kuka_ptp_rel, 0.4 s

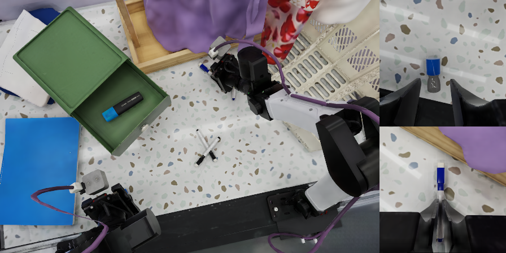R joints 16 109 50 24 -16 -12, 430 -136 19, 68 48 -56, 58 -81 1, 8. L joints -71 58 38 -67 -37 -87, 116 192 83, 59 14 -80, 28 -96 3, 44. Camera 147 -4 758, 18 -3 -98, -21 -98 0

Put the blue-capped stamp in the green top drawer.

R: PTP_REL {A1 -0.12, A2 -0.04, A3 -0.05, A4 -0.01, A5 -0.10, A6 -0.07}
R: GRIP(0.0)
L: PTP_REL {A1 -0.07, A2 0.14, A3 0.12, A4 -0.09, A5 -0.16, A6 -0.16}
L: GRIP(43.9)
